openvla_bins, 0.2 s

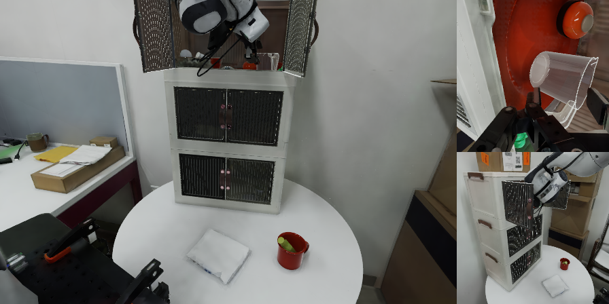R 104 -336 773, 39 21 90, 15 -97 17, 54. Camera 624, 2 -92 -40

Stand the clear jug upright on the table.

132 130 135 124 128 137 159
